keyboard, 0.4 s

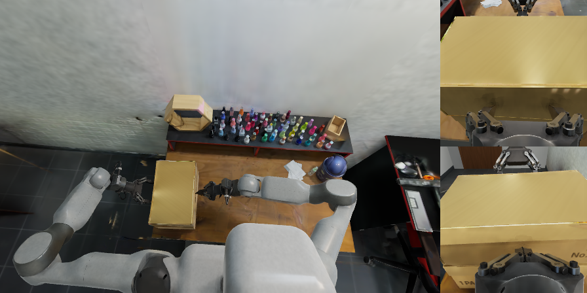R -102 1123 280, -80 60 2, 2 0 100, 0. L -315 1127 283, 69 72 0, 0 0 -100, 89. Camera 1296, 2 90 44, 100 -2 0

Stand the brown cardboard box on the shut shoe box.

R> d16 f6 w2 L> a17 f3 s1
